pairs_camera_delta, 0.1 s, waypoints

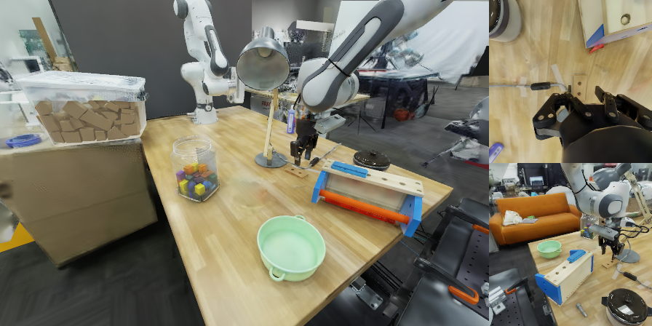R 225 -9 752, 4 88 47, -75 34 -56, 62. Camera 437, -2 -87 -49

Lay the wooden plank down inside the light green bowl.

position x=-4 y=-4 z=+5 rotation rx=+1.3 ry=-1.6 rz=+0.5 grip=+1
